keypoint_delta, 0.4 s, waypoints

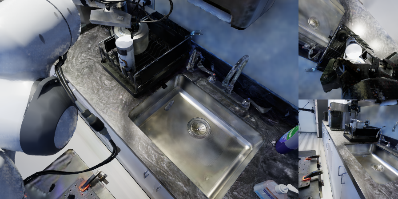R -109 523 651, 3 99 14, -98 0 19, 83. Camera 798, 0 84 54, 100 -1 0

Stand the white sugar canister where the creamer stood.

R505508501506499498497500500
